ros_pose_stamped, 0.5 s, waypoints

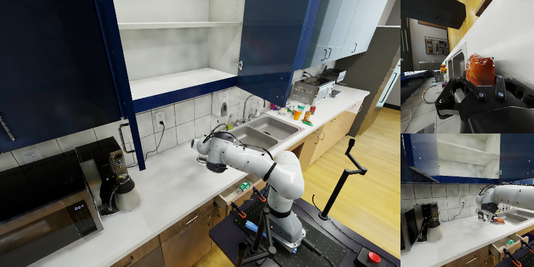R 585 -275 54, -32 -83 -45, 5 45 -89, 70. Camera -247 695 994, 67 -54 -52, -63 -78 0
pose: {position: {x: 0.5854, y: -0.2748, z: 0.0538}, orientation: {x: -0.108, y: -0.843, z: 0.511, w: 0.126}}
gripper: {position: 0.0702}

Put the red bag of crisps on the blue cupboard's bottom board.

pose: {position: {x: 0.5866, y: -0.2864, z: 0.0482}, orientation: {x: -0.105, y: -0.839, z: 0.521, w: 0.117}}
gripper: {position: 0.0615}
